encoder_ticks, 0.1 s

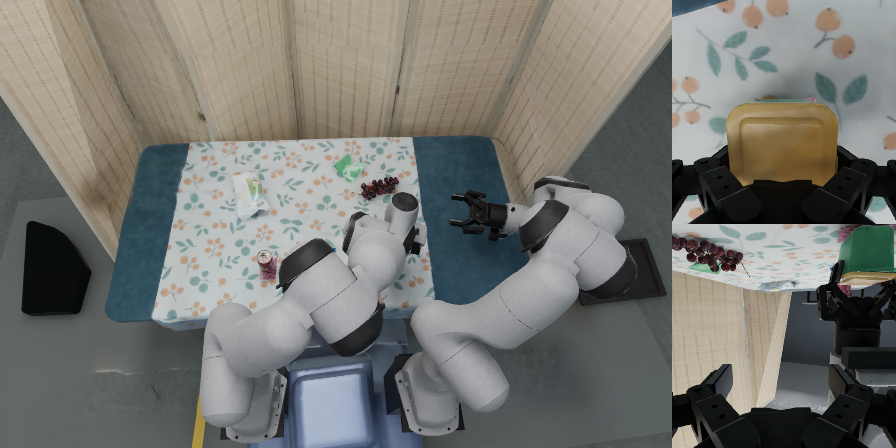R joints -59 34 17 -118 57 86 -15, 468 -365 185, 25 96 -7, -97 25 0, 85. L joints -88 34 38 -121 -35 143 35, 376 -175 54, 0 0 -100, -97 26 0, 71. Camera -174 29 1264, 49 -2 -87, -3 -100 1
1375,2430,2245,703,2702,3032,1879,85,1051,2432,2483,671,1649,3677,2445,71

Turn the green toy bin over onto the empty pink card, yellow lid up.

1375,2430,2245,703,2702,3032,1879,85,1051,2433,2482,673,1649,3676,2446,85
